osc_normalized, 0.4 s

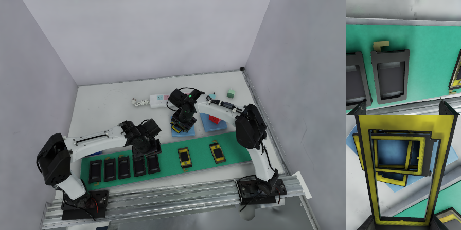R 310 -53 104, 5 20 -98, -63 -76 -19, 57. L 170 97 108, 2 -20 -98, 16 -97 20, 82. Camera -180 -6 967, 55 -1 -84, -6 -100 -3

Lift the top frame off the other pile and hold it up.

[-0.080, -0.010, 0.128, 0.395, -0.168, 0.144, 0.13, 0.184, -0.055, 0.137, -0.454, -0.038, -0.018, -0.75]
